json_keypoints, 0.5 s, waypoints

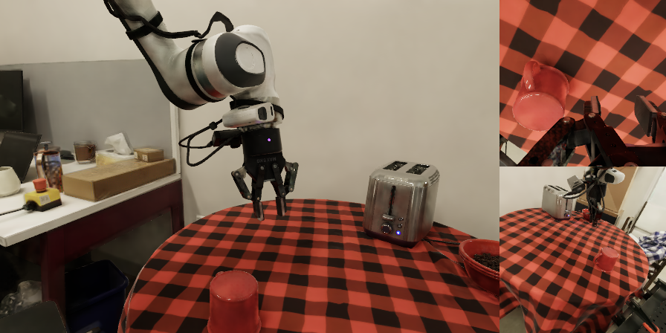R 522 29 164, -3 -23 -97, 91 -40 6, 40. Camera 129 -316 384, 68 70 -24, 72 -70 1
{"arm": {"points": [526.0, 56.3, 280.5, 494.9, 41.1, 161.8, 549.3, 17.1, 165.6]}}

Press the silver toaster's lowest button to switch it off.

{"arm": {"points": [592.9, -59.3, 273.6, 593.2, -6.7, 161.8, 644.5, -36.1, 163.7]}}
